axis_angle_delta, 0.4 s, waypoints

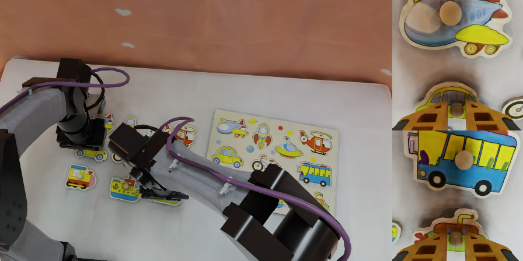R 189 51 30, 1 0 -100, 0 -100 0, 11. L 281 236 23, -2 -1 -100, 1 -100 1, 10. Camera 24 -26 813, 37 3 -93, 8 -100 0

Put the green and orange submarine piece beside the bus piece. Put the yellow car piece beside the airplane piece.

right position: -0.5 0.0 -1.0; rotation: -0.84 0.52 -0.16 1.2; gripper: 0.0
left position: -0.1 0.5 -0.5; rotation: 0.83 -0.25 -0.50 0.7; gripper: 0.0
